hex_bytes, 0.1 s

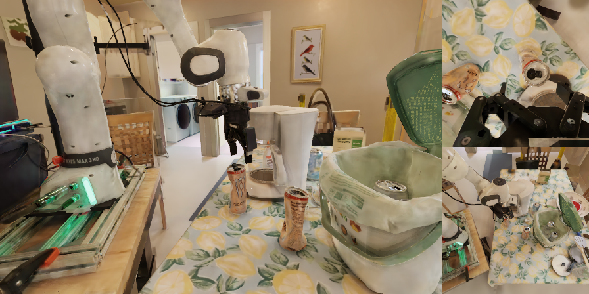R 49 205 625, 6 100 3, -40 0 92, 88. Camera 384, -1 25 97, 100 5 0

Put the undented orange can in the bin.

80F8188187F97FE801000
